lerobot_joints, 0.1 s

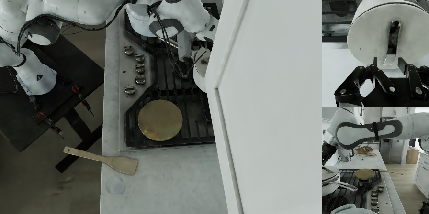R joints 22 39 17 -64 -8 135 -8, 723 487 205, 40 36 -84, -68 73 -1, 50. Camera 961 -126 983, -31 34 -89, 75 66 -1
{"j1.pos": 22.1, "j2.pos": 39.3, "j3.pos": 16.9, "j4.pos": -64.2, "j5.pos": -7.6, "j6.pos": 135.2, "j7.pos": -7.9, "grip.pos": 57}

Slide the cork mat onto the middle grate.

{"j1.pos": 20.6, "j2.pos": 29.8, "j3.pos": 15.0, "j4.pos": -73.4, "j5.pos": -7.1, "j6.pos": 132.1, "j7.pos": 0.9, "grip.pos": 57}
